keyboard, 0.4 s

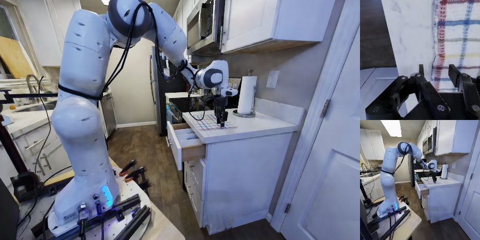R 238 286 708, 10 99 1, -11 0 99, 46. Camera 324, -1 34 94, 100 2 0

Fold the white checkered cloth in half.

> f12 x1
